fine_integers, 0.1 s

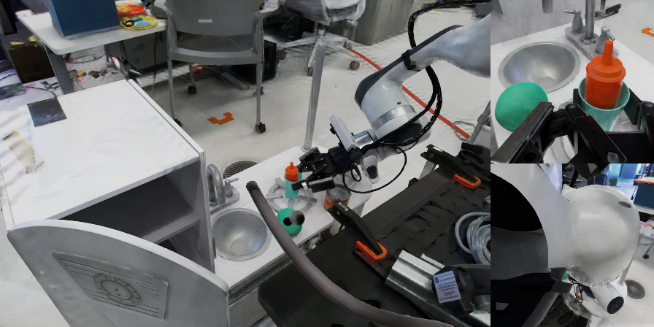R 606 2 77, 39 81 -44, 90 -44 -1, 47. Camera 124 463 685, 65 -41 -64, -54 -84 0
60570,160,7728,-19322,-11911,-11986,4675

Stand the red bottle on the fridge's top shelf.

61072,351,6470,-19352,-12174,-12116,743
